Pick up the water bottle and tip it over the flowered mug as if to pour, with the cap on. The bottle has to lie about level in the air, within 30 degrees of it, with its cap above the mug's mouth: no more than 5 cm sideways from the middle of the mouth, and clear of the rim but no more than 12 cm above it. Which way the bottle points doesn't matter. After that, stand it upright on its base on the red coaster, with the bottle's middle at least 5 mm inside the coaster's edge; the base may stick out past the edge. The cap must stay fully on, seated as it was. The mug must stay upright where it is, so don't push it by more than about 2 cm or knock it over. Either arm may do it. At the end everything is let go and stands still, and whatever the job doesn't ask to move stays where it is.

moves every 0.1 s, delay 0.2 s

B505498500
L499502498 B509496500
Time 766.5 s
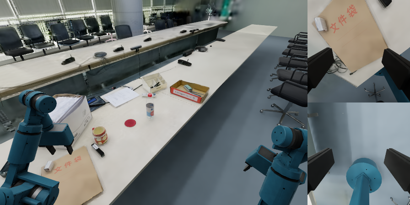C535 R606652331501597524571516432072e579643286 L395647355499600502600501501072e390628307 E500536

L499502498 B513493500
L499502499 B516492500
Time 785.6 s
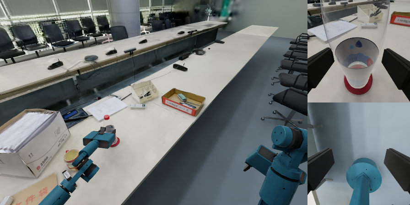C535 R607653333501597524571516432072e580644289 L432670415513537592599500486072e398655274 E500536

L499494488
L499494488
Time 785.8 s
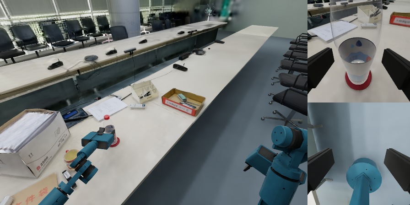C535 R607653333501597524571516432072e580644289 L431668412513537592599500486072e397655272 E500536

L499494489
L499497494
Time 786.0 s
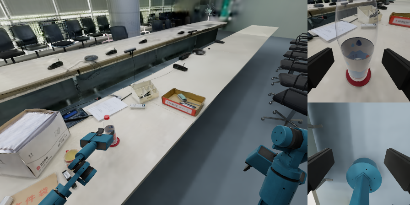C535 R607653333501597524571516432072e580644289 L431667410513537592599500486072e396656271 E500536

hold
hold
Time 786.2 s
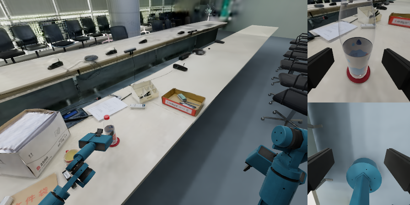C535 R607653333501597524571516432072e580644289 L431666408513537592599500486072e395656269 E500536

hold
hold
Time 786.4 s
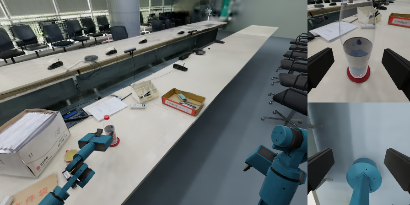C535 R607653333501597524571516432072e580644289 L430666408513537592599500486072e395656269 E500536

hold
hold
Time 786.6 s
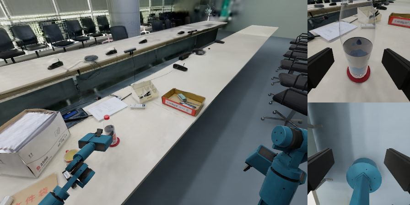C535 R607653333501597524571516432072e580644289 L430666408513537592599500486072e395656269 E500536

hold
hold
